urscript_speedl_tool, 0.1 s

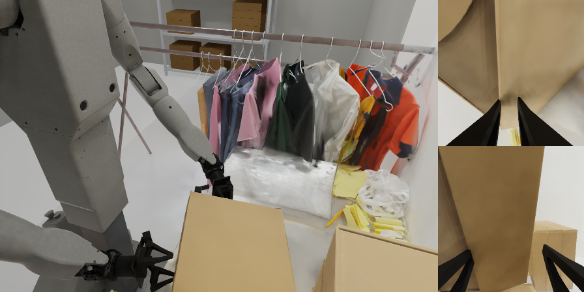R -127 703 455, 100 -6 -4, -6 -100 0, 89. L 36 753 724, 33 20 -92, -7 98 19, 22. Base. Camera 830, 0 56 83, 100 0 0

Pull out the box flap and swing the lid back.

speedl(in_tool([-0.041, 0.006, -0.013, -0.01, -0.04, -0.04]), a=5) # right
rq_move(3) # right
speedl(in_tool([-0.004, -0.001, 0.004, 0.00, 0.00, 0.00]), a=5) # left
rq_move(194) # left
set_base([0.000, 0.000, 0.00])
